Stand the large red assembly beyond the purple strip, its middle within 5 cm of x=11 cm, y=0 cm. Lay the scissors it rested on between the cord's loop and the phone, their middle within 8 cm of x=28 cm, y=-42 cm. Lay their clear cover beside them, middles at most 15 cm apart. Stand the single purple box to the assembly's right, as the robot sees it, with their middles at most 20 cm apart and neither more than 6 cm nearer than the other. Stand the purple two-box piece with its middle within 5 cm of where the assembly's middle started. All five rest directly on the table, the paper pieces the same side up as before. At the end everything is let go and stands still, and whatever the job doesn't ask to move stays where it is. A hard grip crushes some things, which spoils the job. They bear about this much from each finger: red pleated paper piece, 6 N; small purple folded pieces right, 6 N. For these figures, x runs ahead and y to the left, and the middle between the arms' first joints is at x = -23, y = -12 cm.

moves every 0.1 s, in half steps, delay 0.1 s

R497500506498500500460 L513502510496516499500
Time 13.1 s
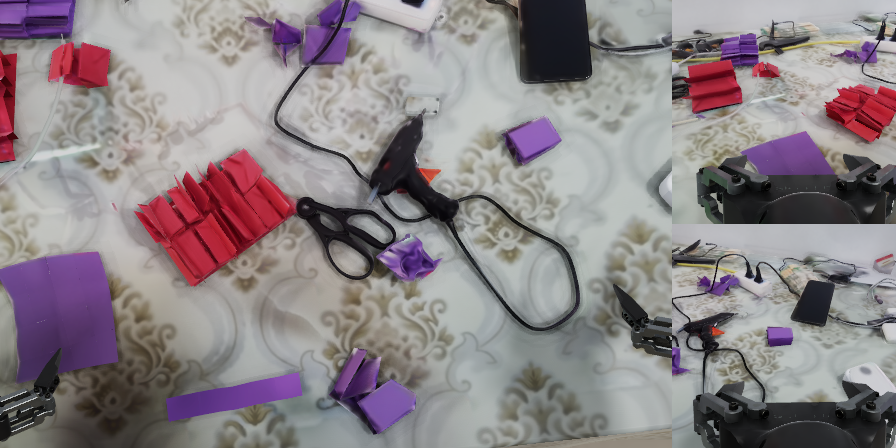C571 R584700310472557577593496537103e599655162 L420705291514557581599500483104e447668150

R494500511498502500460 L527502522492530499500
R485498520496504499468 L529502528490536501500
R480500526494504497488e542506532 L533504527490538501500e362476538
R475496537494502497500e558510548 L531504528490538501500e359466548
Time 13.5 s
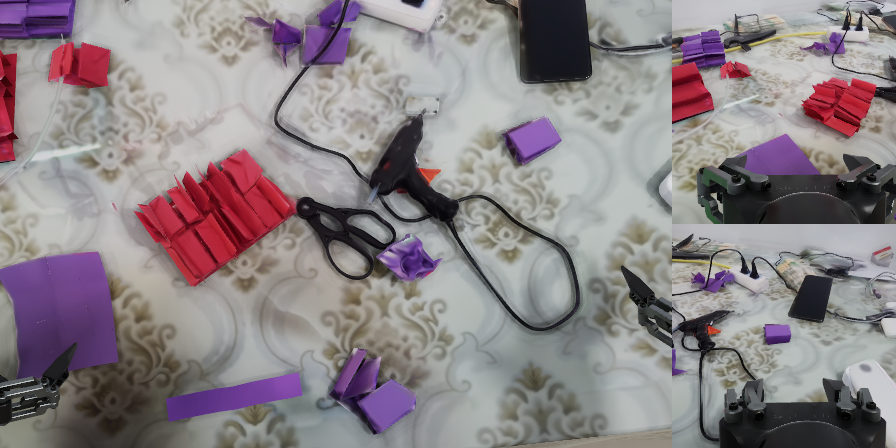C571 R583701312475560576594496534064e602657165 L426705295530562573593498463104e430668155

R471502537490504497500 L529508526490538503500
R468500544490506497500 L529506526490536503500
R464500544490504497500e652426615 L531504526490536503500
R466506540486502496500e634430631 L531504528489538505500e386444588
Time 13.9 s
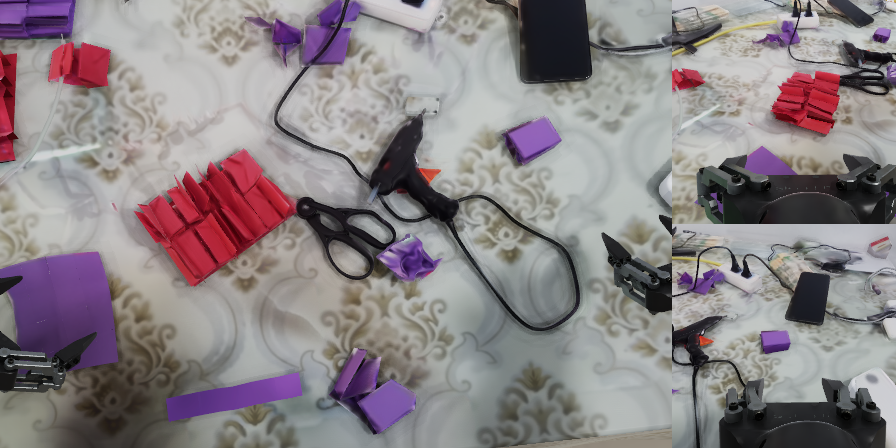C571 R578701321480565573596497529063e619655179 L433705300547567557579496439104e404661168

R467508538486504496500 L529504528491538505500e388430596
R472506545489504494500 L525506525491538507500
R470504544488504496500e551478634 L527508526491538507500
R474504547490506497500e537482632 L526504530493536507500
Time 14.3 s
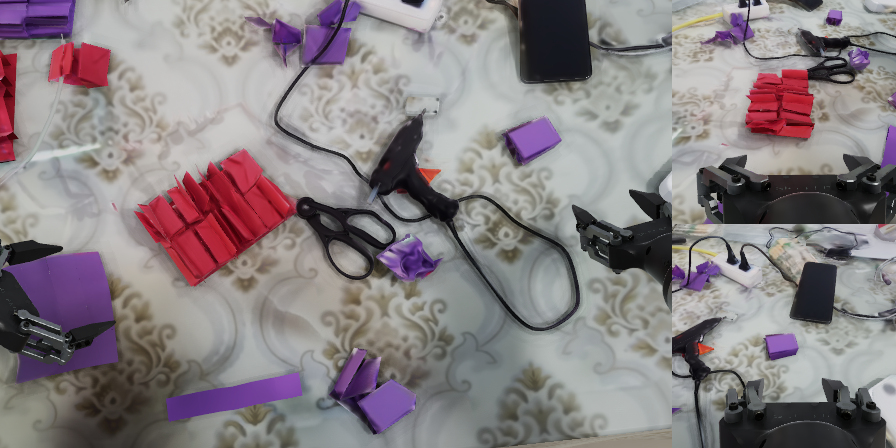C571 R572703329484572567597498526063e638647205 L439706305558572537559494420104e384650187

R472502547490506497500 L524504529493536507500e446434618
R472504547488506496500 L524502529493538509500e473478615
R471500551490506497500e497506615 L520502533494538511500
R473502551490506497500e492504610 L532498536495536507500
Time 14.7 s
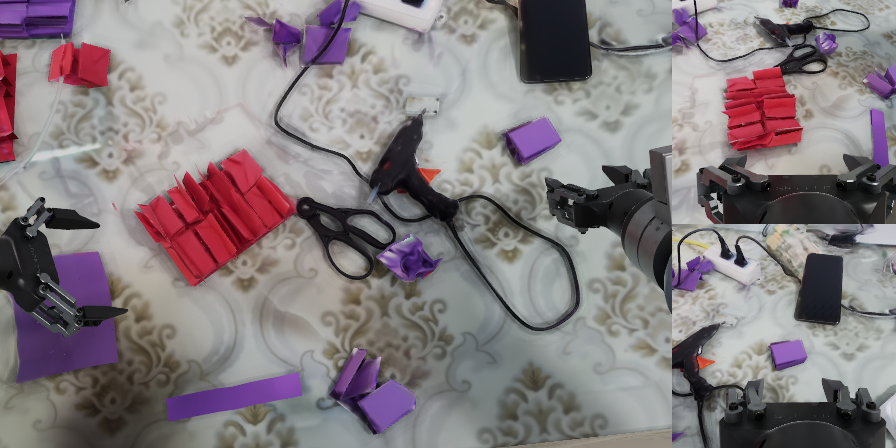C571 R566704337488578561598498521063e641648230 L445707309561577516535492407104e376642211

R471502549490508497500 L532498536495536507500
R467502548490508497500 L530498536497536508500e518514607
R464504544490506499500e470512591 L530498534497536508500e518498607
R468506544490506499500 L524502531497536510500
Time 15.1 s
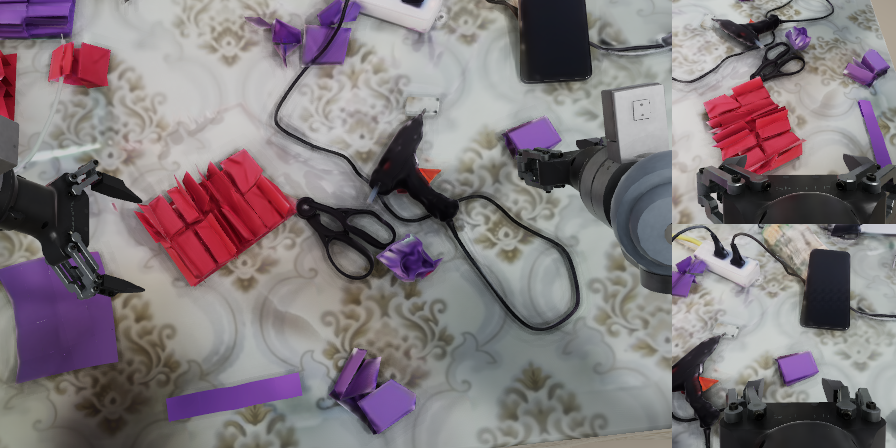C571 R559706345493583555599498516063e637651250 L452708315558581497509489401104e380650232

R466506544490508499500 L528502532499538510500
R462510541488508500500 L524504531499538510500
R463510539488506500500e458502575 L524502533499538510500
R463510537488506498500e460494573 L522504533500536512500
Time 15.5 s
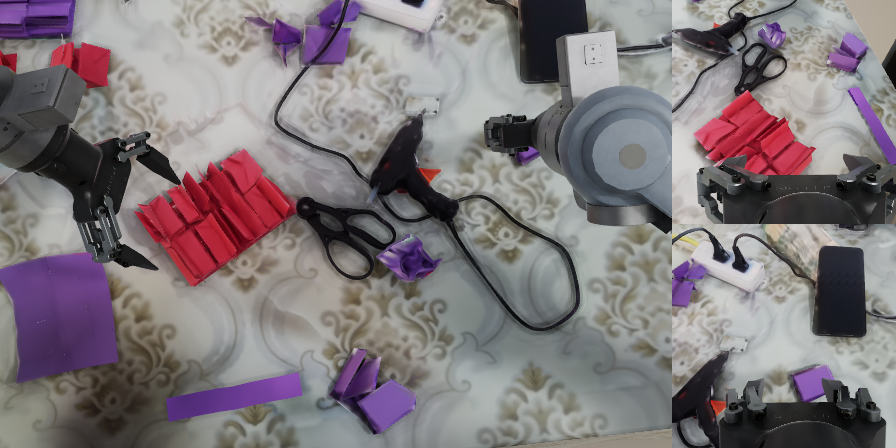C571 R552708353495588548599499512063e629655265 L458709320550584480482488402104e384642254

R463510535488508498500 L522504533500536512500
R459512533488508500500 L524506529500538512500e550426593
R460516531488508500500 L522508531502538512500
R458518527488508498500e458478561 L520508533502536512500
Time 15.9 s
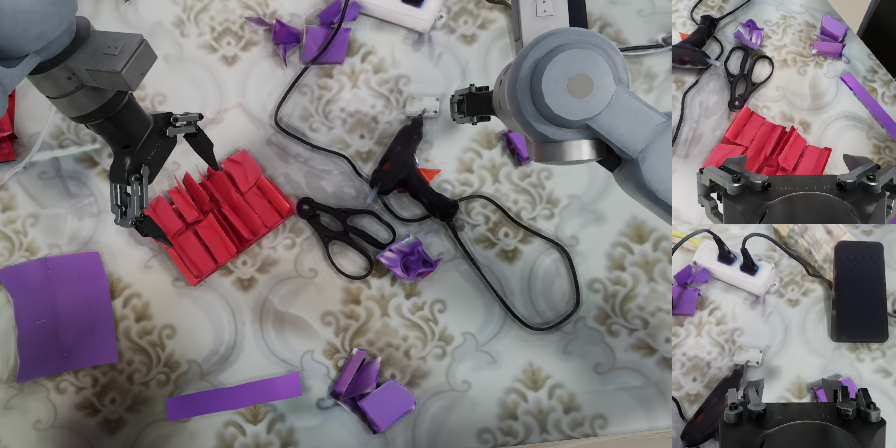C571 R544710359498592540600499507063e619655278 L464710326536588468456486411104e393628273

R457518523488508498500e462468562 L522508529503536510500e569442574
R465514524490508499500 L518508529505534511500
R467516518492506501500 L515506526505528511500
R474516513492506501500e477476533 L514506520503522506500e550468537
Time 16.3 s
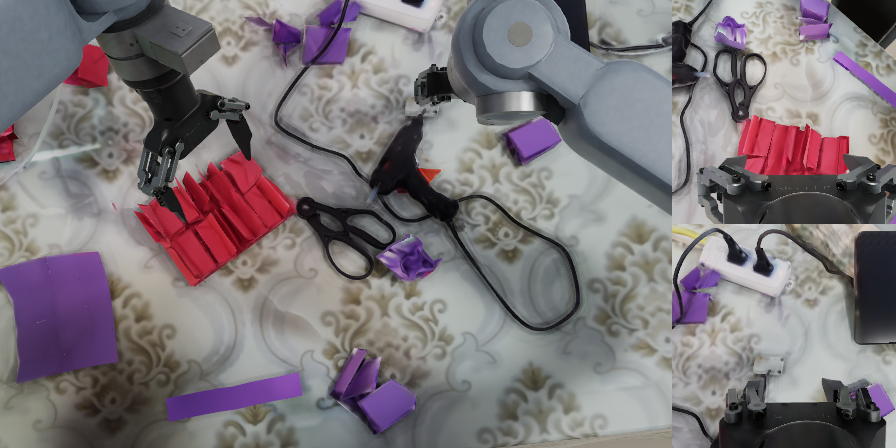C571 R535713363500594533600500502063e611652288 L469712331521590463436484425104e405619287

R487508506496504499500e494460529 L506502513501512504500
R492502511498502498500 L500502512501508504500
R491508507496502499500 L503504508501512504500
R487508504 L509504507502512502500e534466519
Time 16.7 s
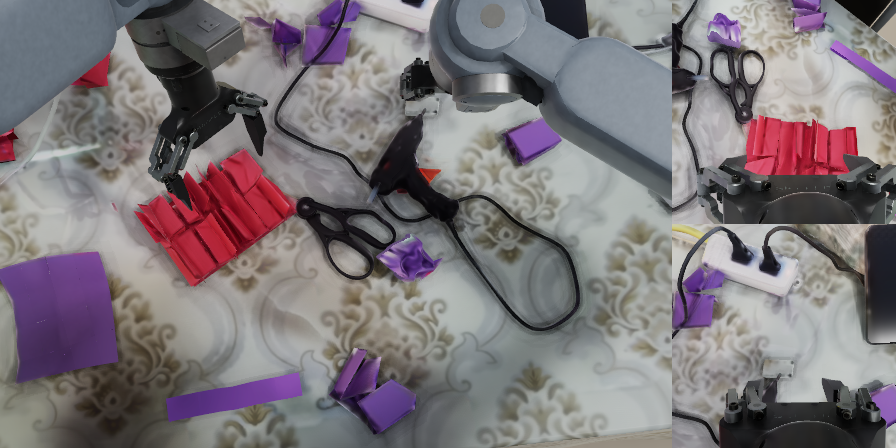C571 R532715365500595530600500500063e608648293 L471712334514591462429483431104e412615292

R490508503496502499500e495462524 L507504507502510502500e534458519
R488506502e496452528 L496502512501510504500
R496502512498502498500 L503502508502508502500
R493506507 L505504507502508502500e531474512
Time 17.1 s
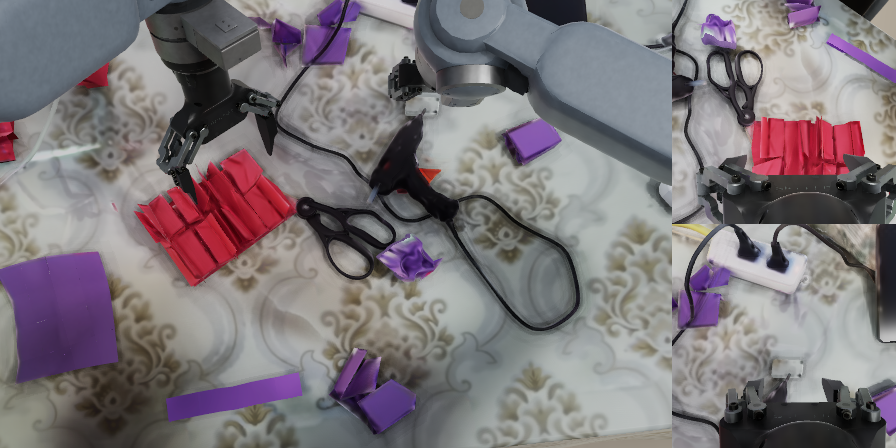C571 R529717365500596527600500499063e606643297 L472713335510592462424482437104e418610295

R492506503498502500500e494468517 L503504504500508502500e531466512
R496502499e500468514 L497498506
R505496505 L495498505
R506500503
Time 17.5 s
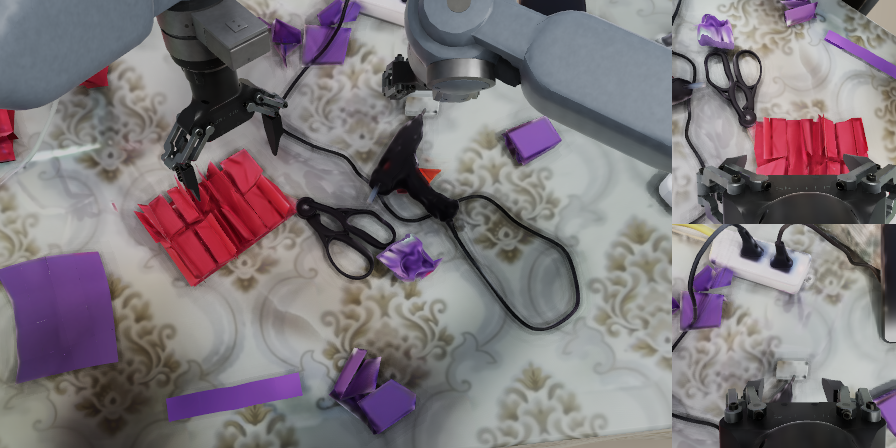C571 R528717366501596526600500498063e605639299 L473714336508592462422482440104e422606297

hold
hold
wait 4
R497518504500502500500 L501518492
R497532508500504500500 L502530486
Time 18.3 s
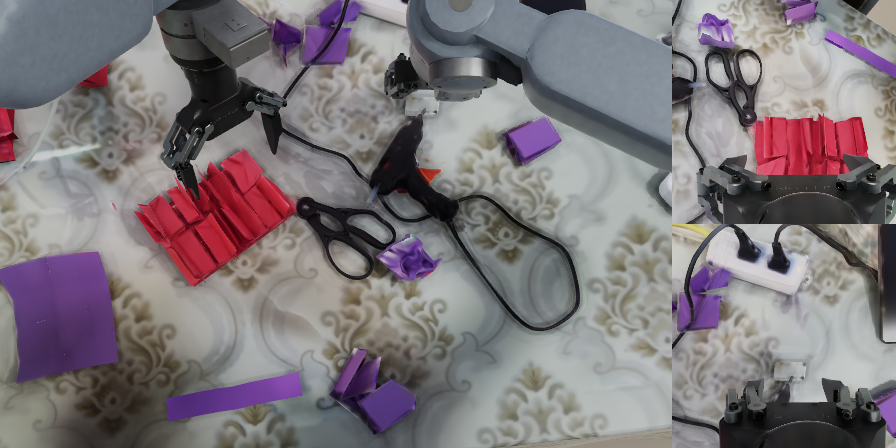C571 R528718366501596527600500497063e605639299 L473714336508592462422482440104e422606297

R497534504e491486511 L502532482
R497528504498502500500e494474513 L500526486e510488503
R501518508 L501522490e514482504
R499516506 L499518492
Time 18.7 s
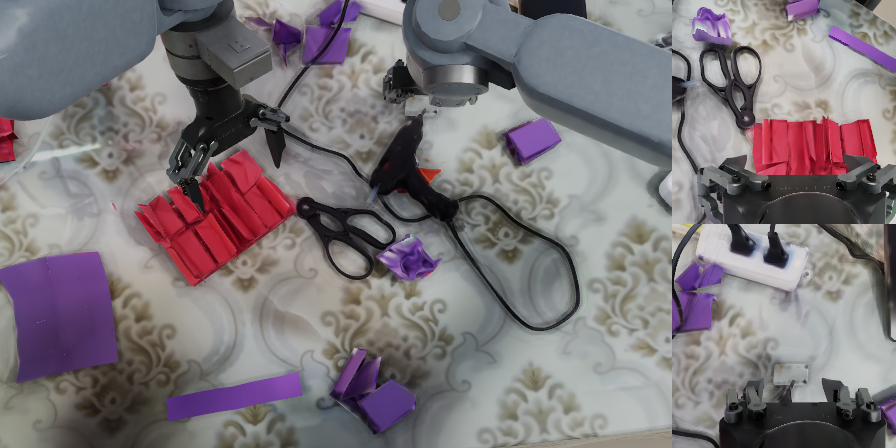C571 R528724367502597526600500495063e604637301 L473719334508592462422482440104e423607297

R497516504 L501514492
R496516501e495480509 L501514492
R496516501e494476511 L501514492
R499510506 L501514492e510490503
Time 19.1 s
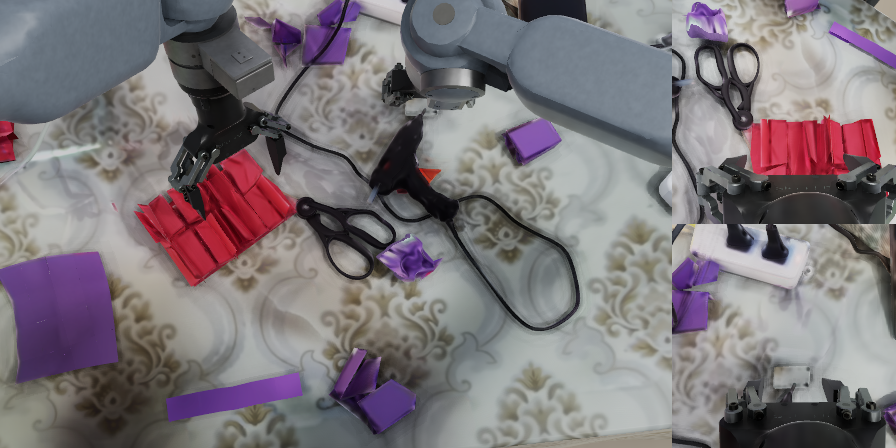C571 R528727368502597526600500495063e603636302 L473722333508592462422482440104e424606297

R497510504 L501516492e512488504
R498508502 L499508494
R496506497 L501502496
R496502497e497490504
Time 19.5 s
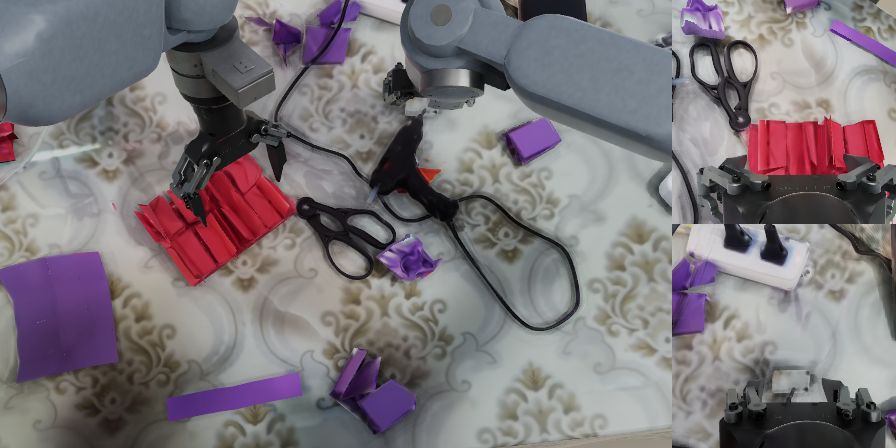C571 R529728369502597526600500495063e602634303 L473724332508592462422482440104e426605298

R496502497e497488504
R496498499
R494500499
R494500499
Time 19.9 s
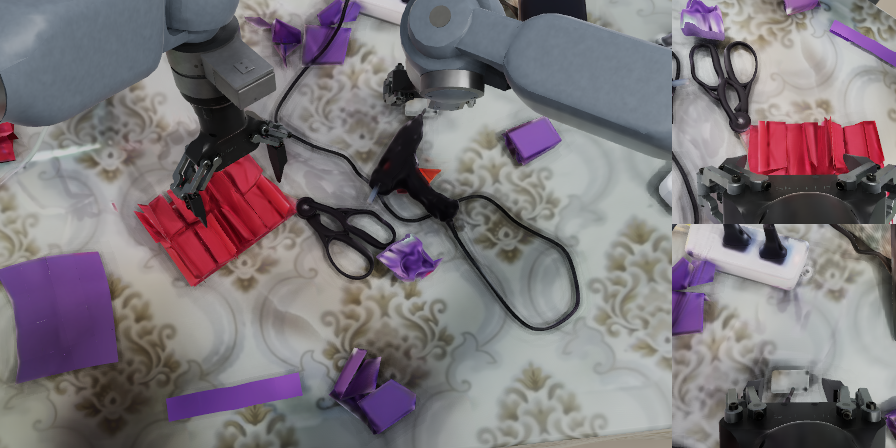C571 R529728369502597526600499495063e602633303 L474724332508592462422482440104e426605298

hold
hold
hold
hold
R500500500500500500474 L500500500500498500475
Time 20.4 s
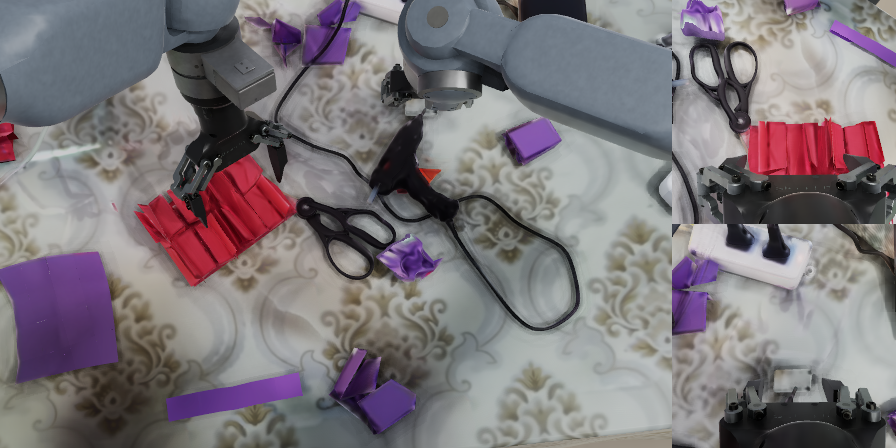C571 R528728369502597526600499495063e602633303 L474724331508592462422482440104e426605298

R500500500500500500474 L500500500500498500475
R500500500500500500482 L500500500500500500481
L500500500502500500495
hold
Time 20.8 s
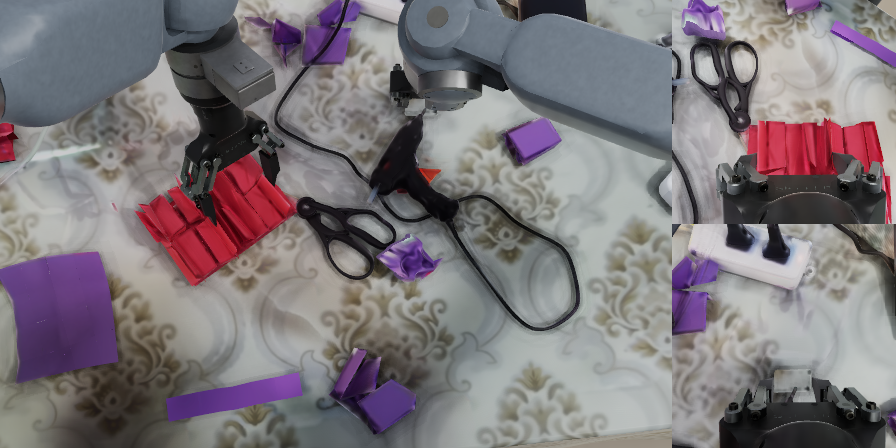C571 R528728369502597526600499495041e602633303 L474724332508592462423482439081e425605298

hold
R500500500500500500506
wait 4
R500500512 L498490500
R501498522 L498478500
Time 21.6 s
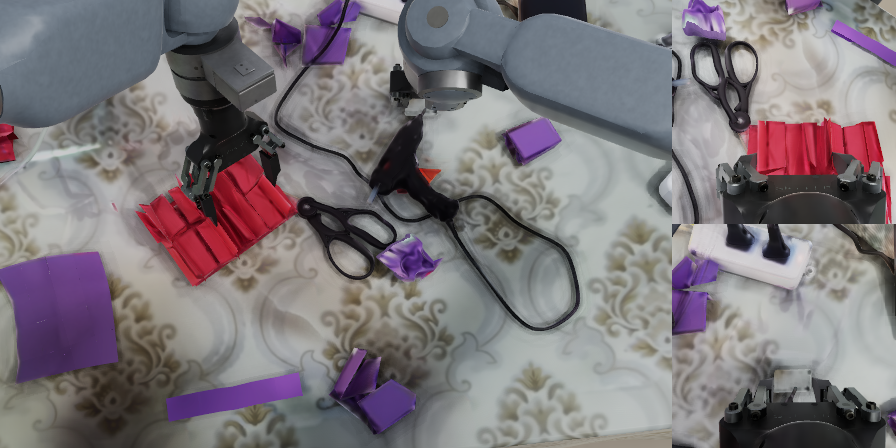C571 R528728369502597526600500495041e602633303 L474724331508592462423482439081e425604298

R503486523 L500464502
R504472517 L504458503
R501446510 L504456503
R499428504 L504456501
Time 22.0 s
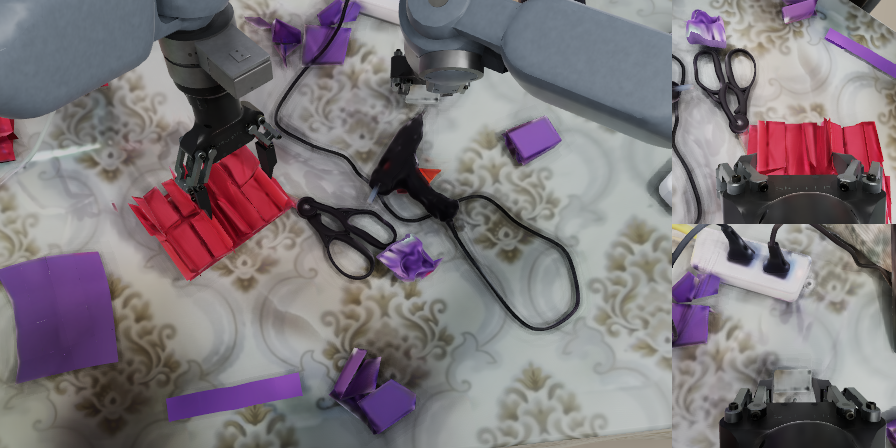C571 R528725372502597525600499495041e601631304 L473717332508592462423482439081e424601297

R500450502e510468501 L504474501e506476499
R500482500e506482501 L504490501e510486501
R504502497
hold
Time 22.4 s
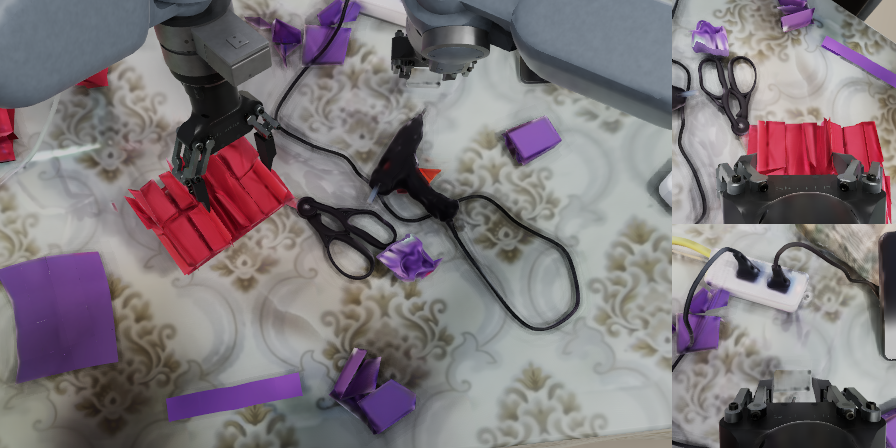C571 R528717372502597526600500496041e602627304 L473713332508592463423482439081e424597296

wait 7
R519488490500492500500 L501498490
R537478481500486500500 L503498478
R554472475502480500500 L502498472498500502500
R555476467500476500500 L502498468e501480496
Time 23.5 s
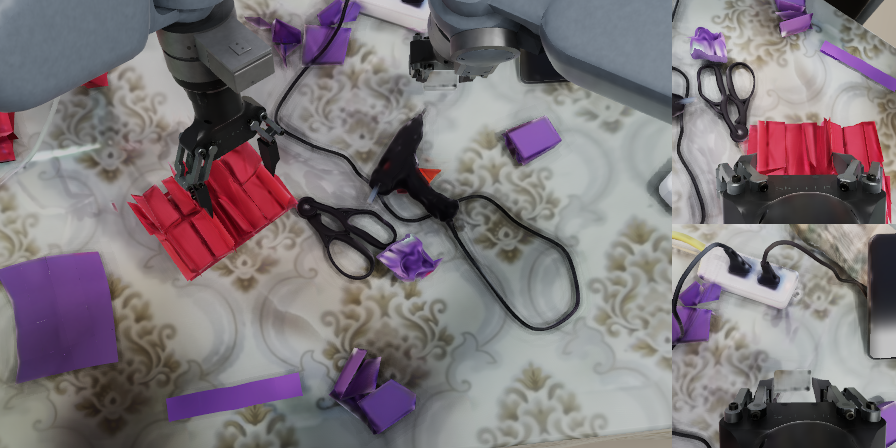C571 R534715370500597526600500502041e608625301 L474712329508592462423482439081e423595295

R559478465500476500500e567464454 L502496468e501476494
R533486480500484500500e536464474 L500496482
R537488479500484500500 L501500478
R548490470500478500500 L502500468498500502500
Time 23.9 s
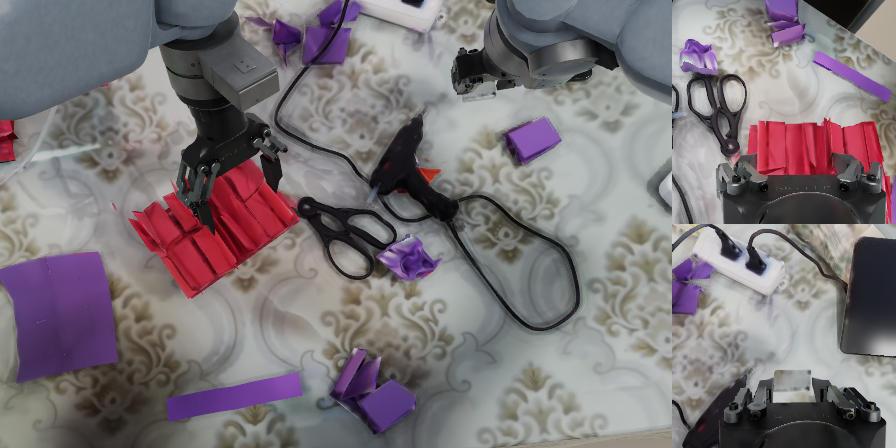C571 R543711364496597525599500516041e619618294 L475712324508592462422481440081e423592294

R569490467500478500500 L503500460
R537492477500486500500 L501500474
R545492480503486496500 L499504476500500502500
R550498470500478498500e512408469 L502508472e502488498
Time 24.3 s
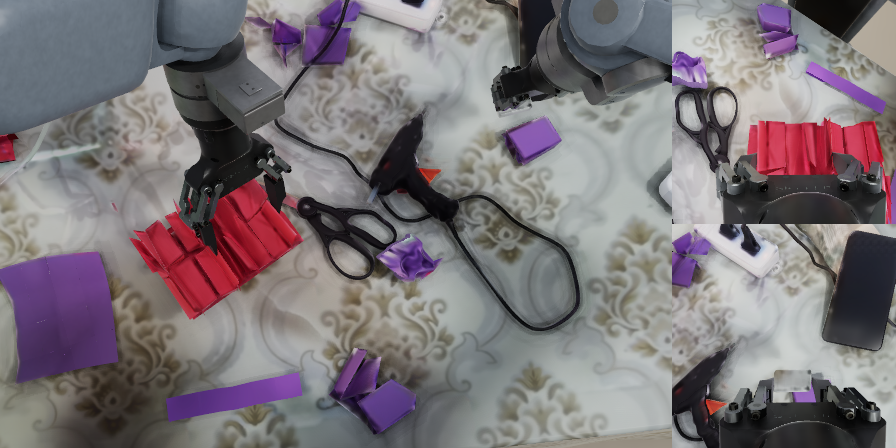C571 R553709359492596525596501528041e626606287 L476711318507592461422480440081e422590293

R571500465498476498500e513402461 L505510462497500504500e502490498
R547494482500486498500 L501506476
R545504480500488498500 L502510482
R550512470500480500500e519472464 L501516480
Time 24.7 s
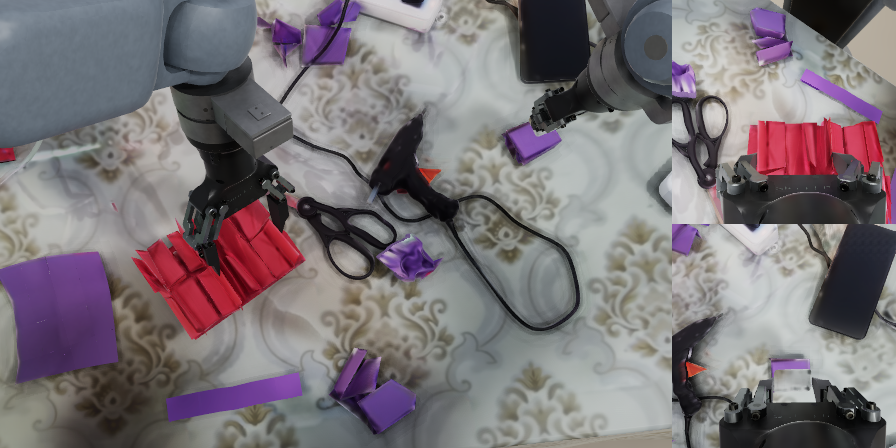C571 R563709354489597524591500541041e629593281 L477713313506592460423479440081e422589293

R569518463498478500500 L501520474
R541508479500486500500 L498514482
R537520481500488500500 L500516488
R540532475500480500500e504484486 L499524490
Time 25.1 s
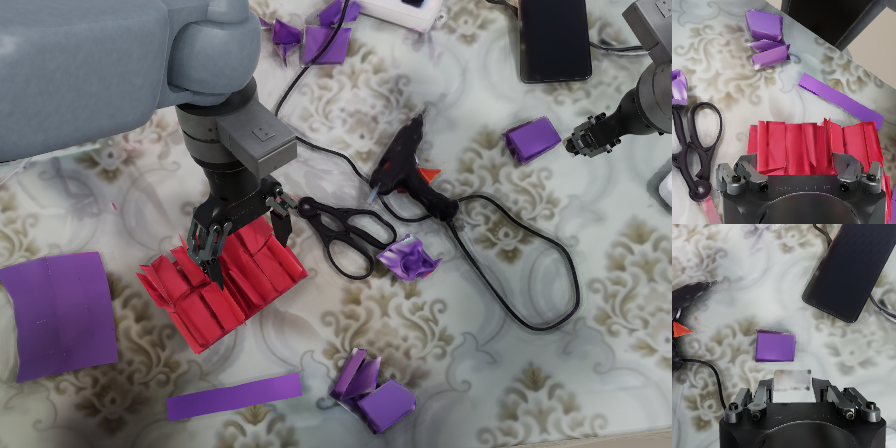C571 R573712349486596522585500553041e633590274 L478715310505592460423479440081e422590293

R550540470498482500500e499476492 L498528486498498502500
R538522485500486498500 L497520490
R523524495500490498500 L499518496
R512530500500492498500e478484525 L498520500
